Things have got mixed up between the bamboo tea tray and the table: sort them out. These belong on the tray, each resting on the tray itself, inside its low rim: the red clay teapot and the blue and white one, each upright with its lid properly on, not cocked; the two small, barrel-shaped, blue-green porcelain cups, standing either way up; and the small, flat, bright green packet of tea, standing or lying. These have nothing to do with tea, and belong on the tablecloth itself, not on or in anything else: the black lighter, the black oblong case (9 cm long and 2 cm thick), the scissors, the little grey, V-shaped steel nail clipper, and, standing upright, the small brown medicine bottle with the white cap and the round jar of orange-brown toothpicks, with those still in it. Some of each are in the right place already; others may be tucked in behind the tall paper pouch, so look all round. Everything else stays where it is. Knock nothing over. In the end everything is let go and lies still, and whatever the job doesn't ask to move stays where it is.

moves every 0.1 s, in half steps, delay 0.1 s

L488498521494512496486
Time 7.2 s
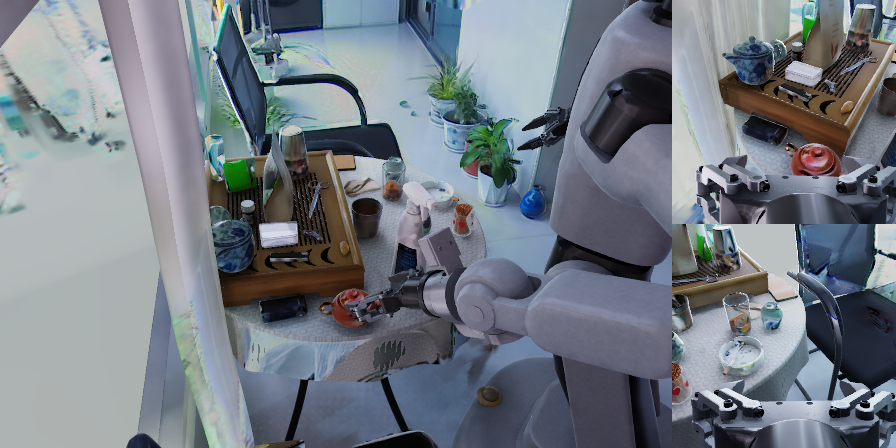C538 R607682567424560527534502594102e715646473 L511681436448558563577499564101e612609334

L477494544490522493486
L464486560490526495483
L466490562490524495490
L466490560492522497494e356476496
L470496562492520497493e353458506
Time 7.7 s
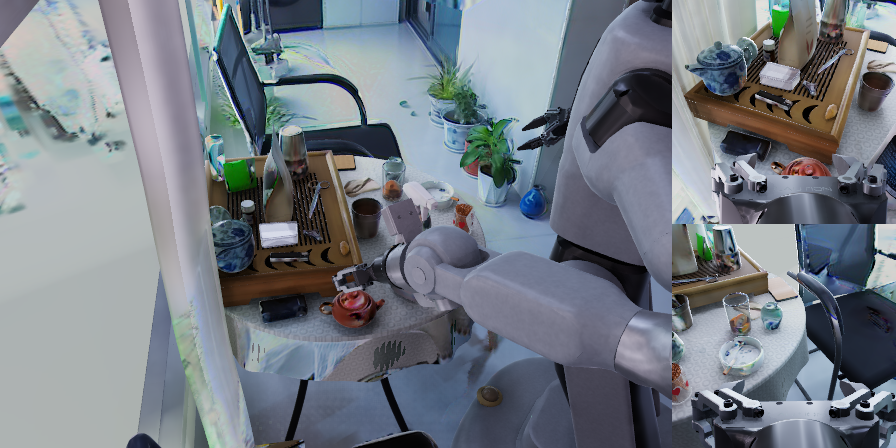C538 R607682567424560527534502594102e715646473 L505679452467566567589499546080e582608333

L470500562490522497495
L470498562490522497500
L474502562490520497494
L477506565490520497495
L479508565490520497500
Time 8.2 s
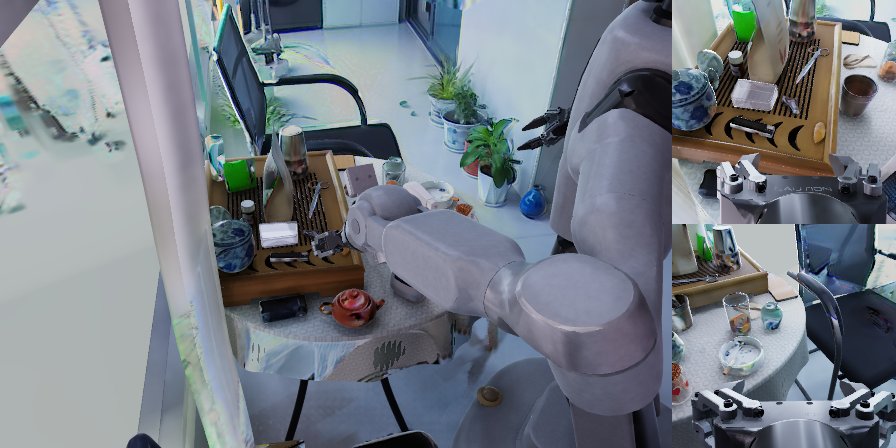C538 R607682567424560527534502594102e715646473 L500679468481572567596499530073e552598341

L479510565490520499494
L483514567490518501494
L485516565490516499500
L490518563488516499494
L487514567488514499495
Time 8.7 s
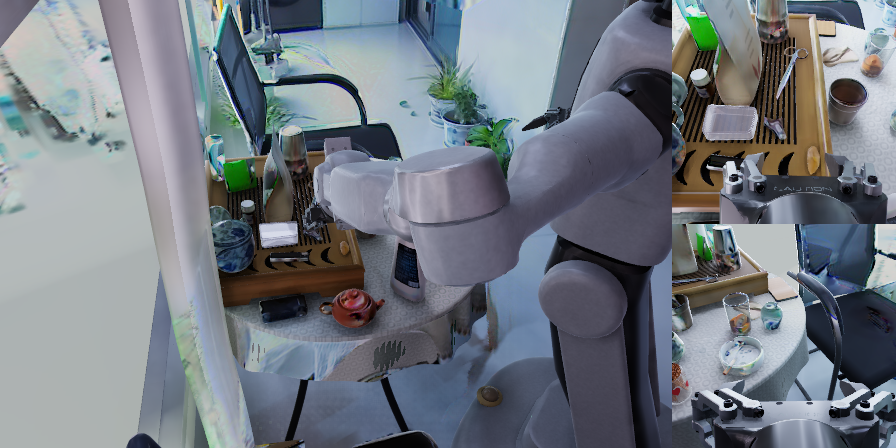C538 R607682567424560527534502594102e715646473 L497683487493579561599499512065e524581364

L489512571490514499500
L487510571488512501494
L487510571486510501495
L487508571488508501500
L485508569486506501495
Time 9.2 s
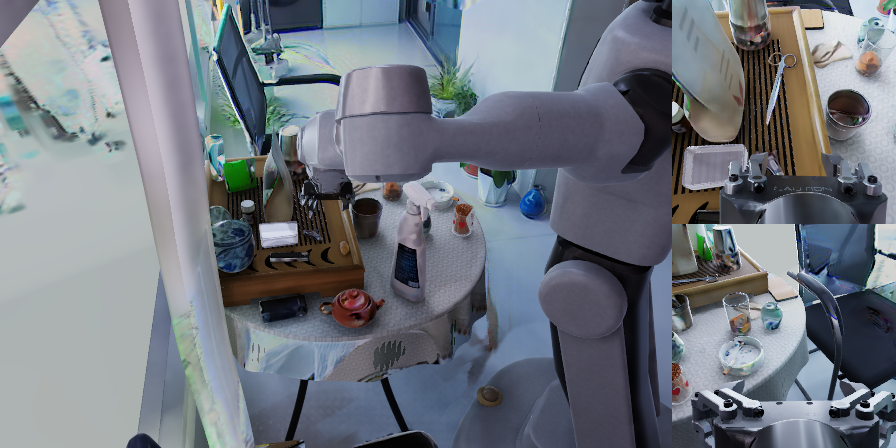C538 R607682567424560527534502594102e715646473 L495685503499584554600500503059e512573388

L483506569484506501495e478468617
L483502573486506501500e485464621
L477504569484504501494
L477506567484502501495
L479504565486502503500
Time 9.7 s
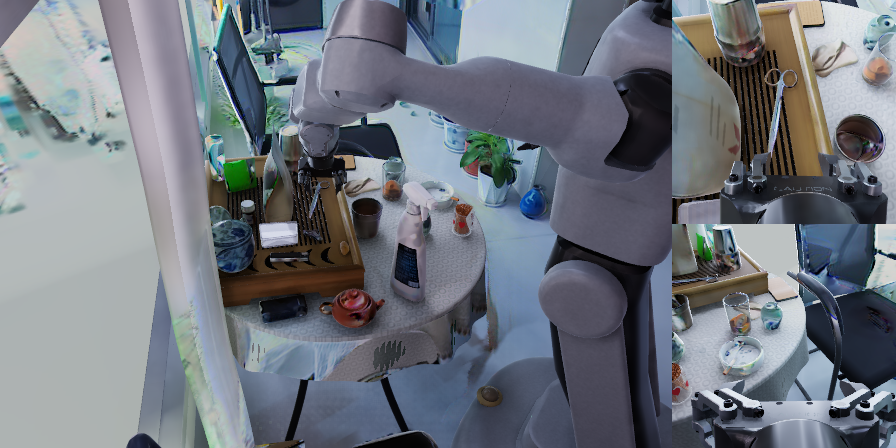C538 R607682567424560527534502594102e715646473 L492687522501592540600499498050e509567418

L485500543490500501500e516468589
L487500537492500501483e522464586
L480502529490502503483
L486504529492502501488
L486504523492502501500e520488560
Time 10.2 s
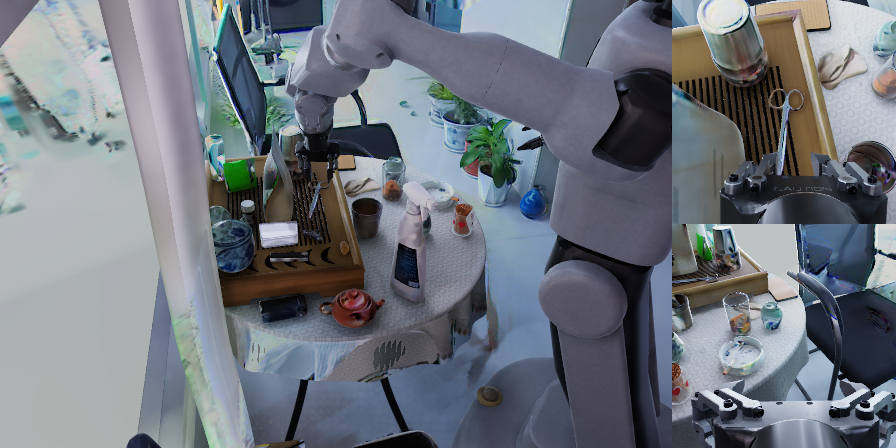C538 R607682567424560527534502594102e715646473 L490687531501594533600500497034e511564435

L493504520494502502500e524482558
L491498517496502502500
L489500511
L491502511496500502500
L495504510e516494535
